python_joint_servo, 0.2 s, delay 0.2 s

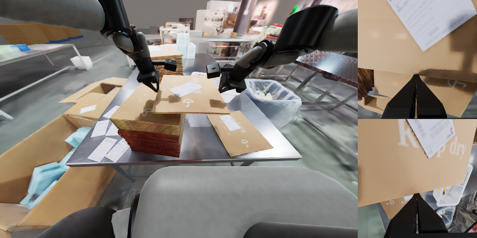R joints -100 67 -80 -126 32 40 -45, 448 -118 271, 37 22 -91, 93 -1 37, 0. L joints -116 55 -97 -100 42 26 -62, 457 158 271, 12 -20 -97, -99 -3 -12, 0. Torso joints 517. Base. Camera 63 61 499, 69 0 -72, 0 -100 0
right.servo_j([-1.742, 1.177, -1.394, -2.194, 0.554, 0.698, -0.789])
right.gripper.move(0.000)
left.servo_j([-2.023, 0.953, -1.699, -1.740, 0.740, 0.458, -1.077])
left.gripper.move(0.000)
torso.move(0.517)
base.move(0.000, 0.000, 0.000)

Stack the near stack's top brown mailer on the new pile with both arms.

right.servo_j([-1.627, 1.437, -1.348, -2.081, 0.349, 0.291, -0.964])
left.servo_j([-2.031, 0.712, -1.595, -1.761, 0.961, 0.743, -0.883])
